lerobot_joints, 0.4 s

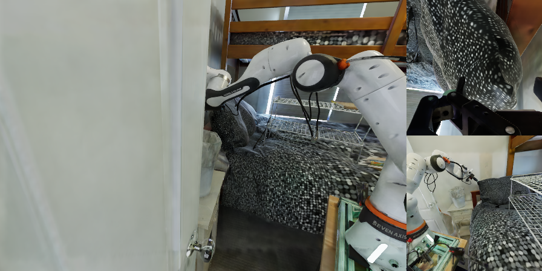R joints -5 43 1 -66 -50 117 81, 800 -213 285, 19 -69 -70, 92 37 -11, 88. Camera 196 638 506, 59 -73 -35, -77 -64 4
{"j1.pos": -5.3, "j2.pos": 42.7, "j3.pos": 1.0, "j4.pos": -65.8, "j5.pos": -49.6, "j6.pos": 117.4, "j7.pos": 81.0, "grip.pos": 100}

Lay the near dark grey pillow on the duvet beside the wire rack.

{"j1.pos": -6.8, "j2.pos": 47.0, "j3.pos": 1.4, "j4.pos": -61.0, "j5.pos": -48.4, "j6.pos": 116.7, "j7.pos": 79.4, "grip.pos": 100}
